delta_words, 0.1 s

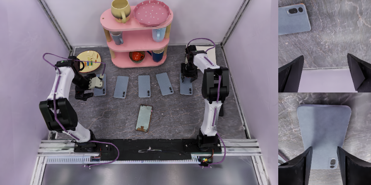R 272 961 580, 2 99 16, 100 -1 -7, 47. L -336 846 444, 26 97 0, 0 0 -100, 85. Camera 989, -4 89 46, 100 4 0

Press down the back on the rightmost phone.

R left 3 down 14 near 9 tipnear 1 tipleft 1 L right 0 tipaway 0 open 1
